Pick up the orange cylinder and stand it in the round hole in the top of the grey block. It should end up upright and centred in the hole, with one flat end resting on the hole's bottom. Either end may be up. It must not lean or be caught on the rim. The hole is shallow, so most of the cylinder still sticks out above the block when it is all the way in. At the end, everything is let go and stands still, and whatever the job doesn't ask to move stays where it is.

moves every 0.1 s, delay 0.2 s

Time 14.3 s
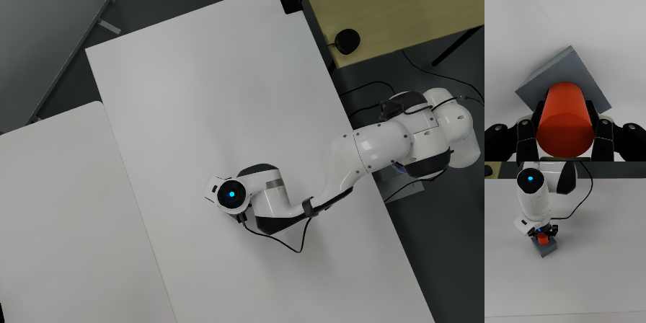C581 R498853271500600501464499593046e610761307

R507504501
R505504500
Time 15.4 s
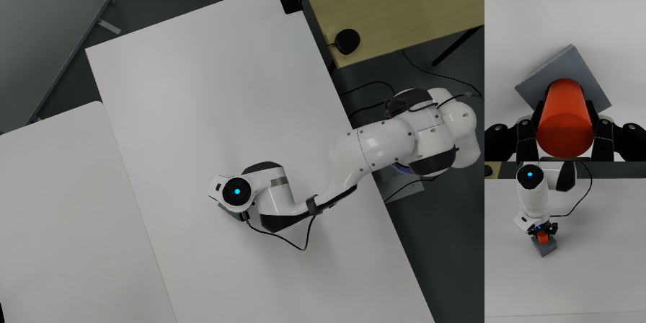C581 R500853271499600500463499593049e611759308

R497482499499501500520
R496469499499501501507
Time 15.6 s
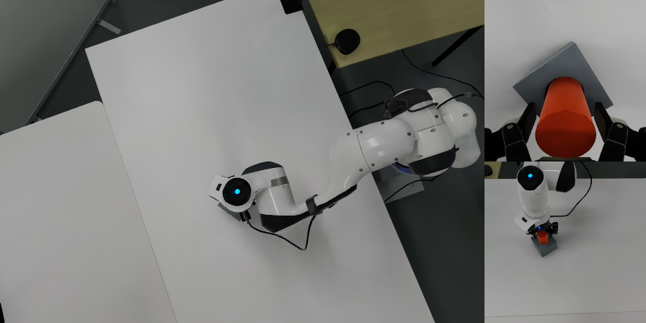C581 R501854272500600501463499593079e612759308

R496452499
R497439499
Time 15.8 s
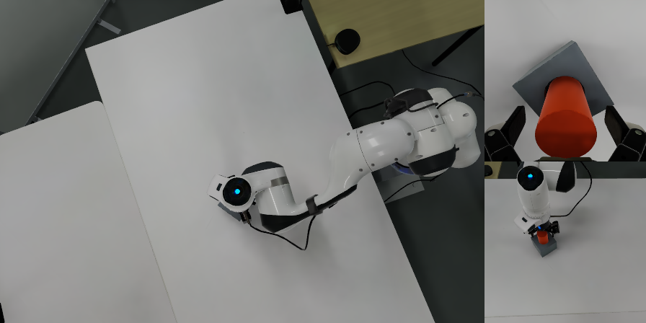C581 R501854272500600500463500593086e612759308

R497440500
R496447500
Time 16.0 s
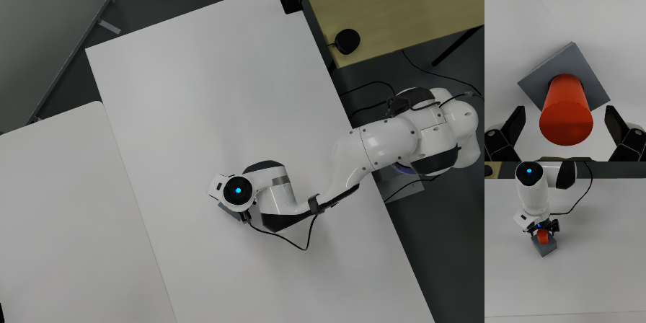C581 R500849272499600500463500593086e613758308

R496463500
R495475500
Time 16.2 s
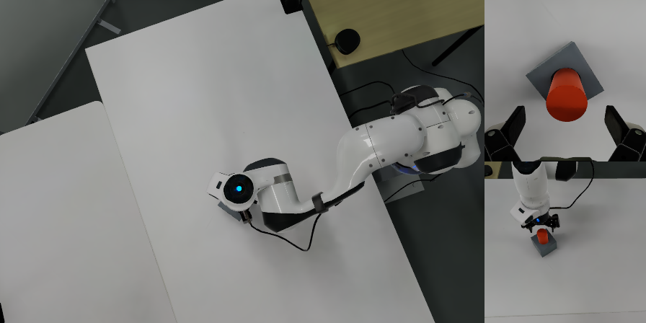C581 R501840271498600499463500593086e614757309

R495484501
R495489501
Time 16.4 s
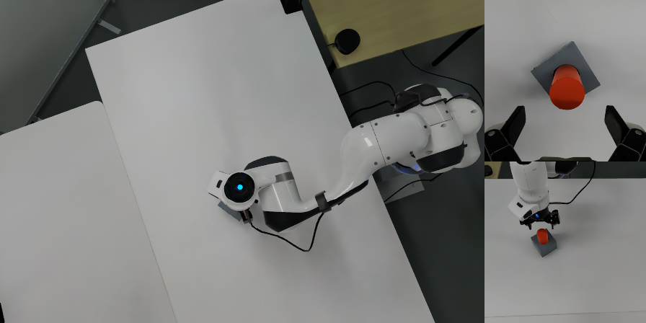C581 R501835271498600499463500593086e615756309

R495490501
R494491501
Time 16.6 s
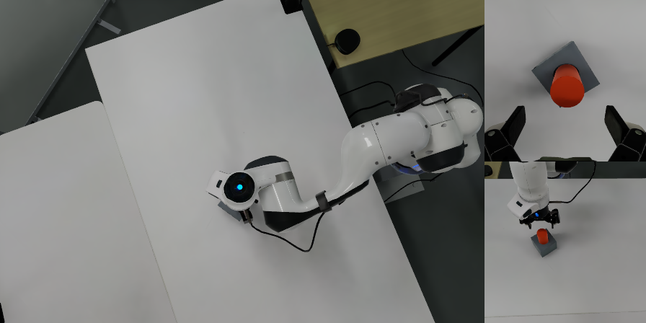C581 R501835271498600499463500593086e615756309

R494491501
R494491501
R493491500
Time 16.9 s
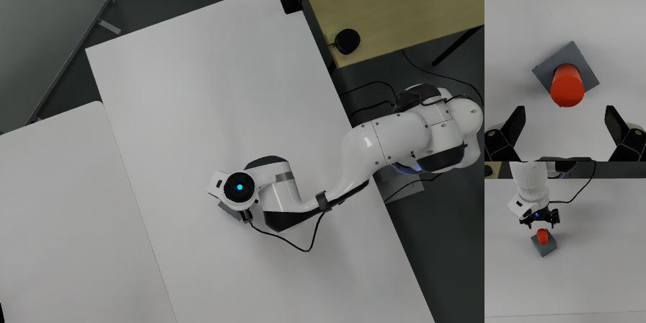C581 R501834271499600499463500593086e615756309

R492494499
R493497499
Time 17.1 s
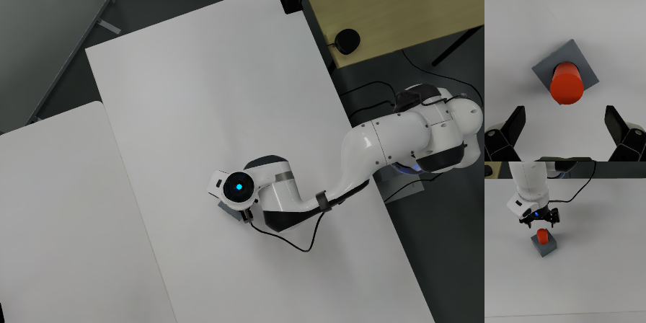C581 R501833272499600499463500593086e615756309

R495500499
R498501499
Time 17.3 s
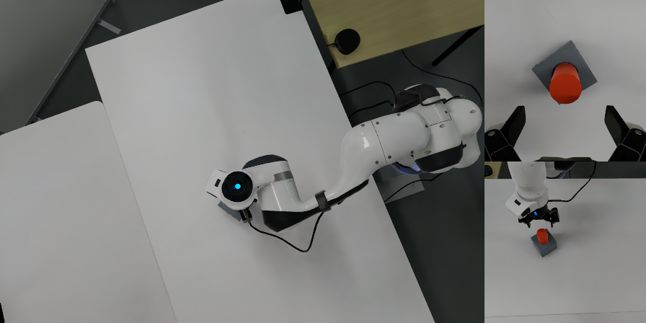C581 R500832272499600500464500593086e615757309

hold
hold
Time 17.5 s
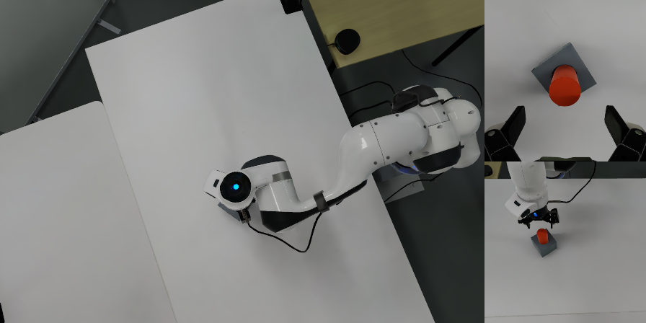C581 R499832272499600500464500593086e614757309

R502499500
R502499500
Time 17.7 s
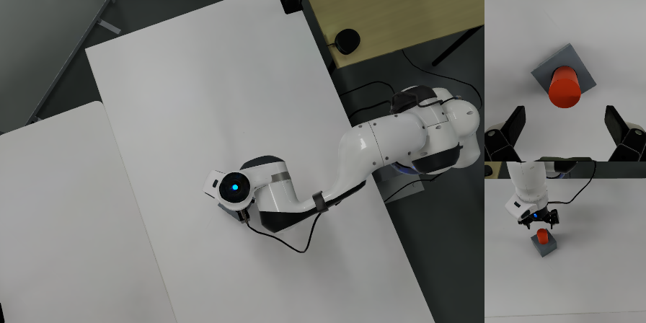C581 R499833271499600500464500593086e613758309

R502499500
R502499500
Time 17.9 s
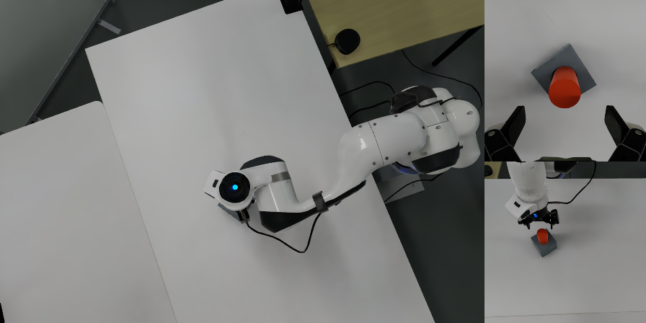C581 R499833271499600500464500593086e613758309

R502499500
R502499501
R502499501
R501499501
R501499501
R501499501
R501499501
R501499501
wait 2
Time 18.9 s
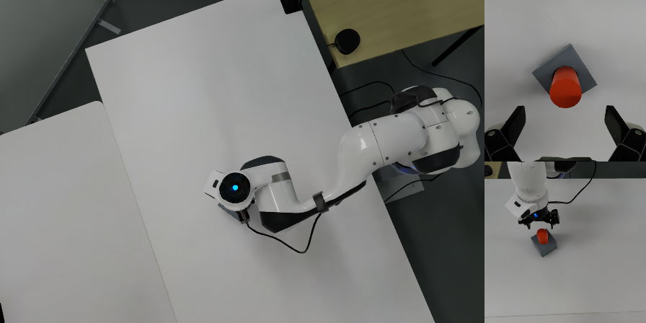C581 R499832271499600500464500593086e613758309

R502501501
R501501501
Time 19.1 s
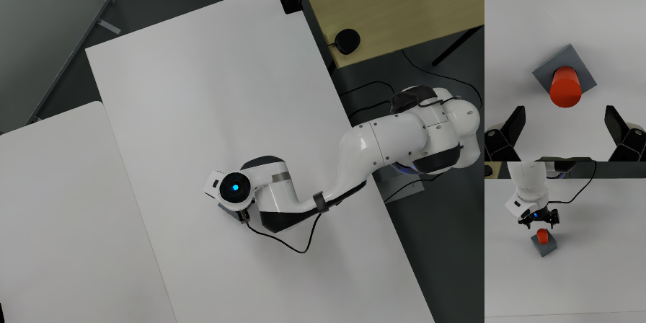C581 R499832271499600500464500593086e614758309

hold
hold
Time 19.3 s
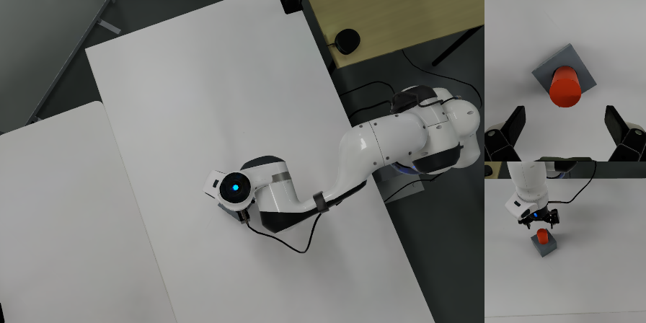C581 R499832271499600500464500593086e614758309

hold
hold
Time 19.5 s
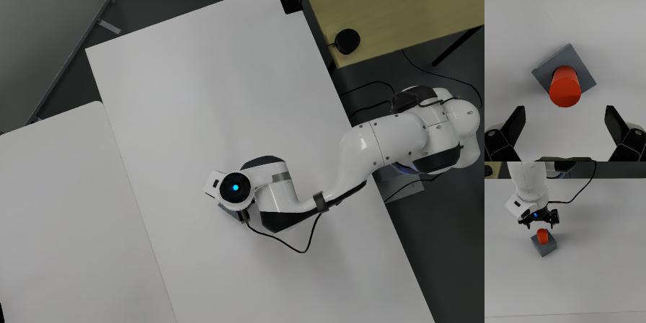C581 R499832271499600500464500593086e614758309

hold
hold
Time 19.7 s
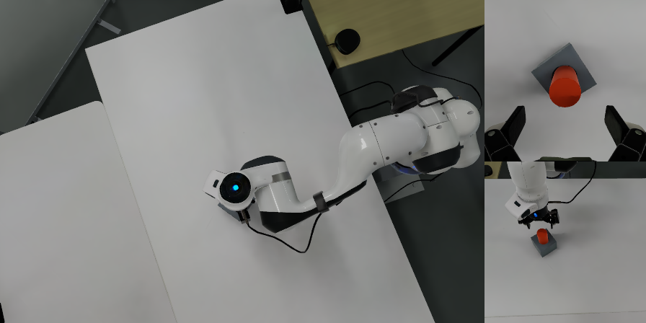C581 R499832271499600500464500593086e614758309

hold
hold
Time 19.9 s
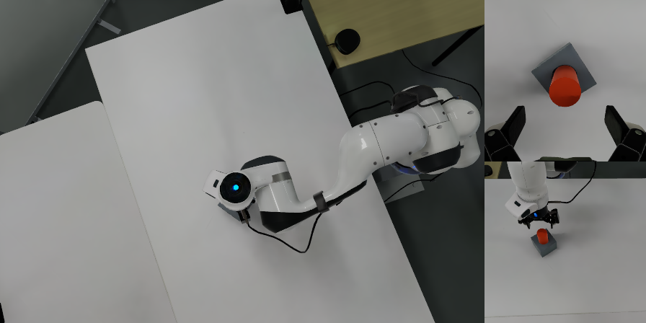C581 R500832271499600500464500593086e614757309

hold
hold
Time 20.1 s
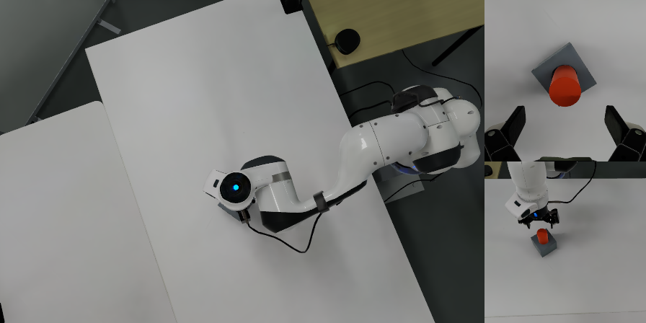C581 R500832271499600500464500593086e614757309

done
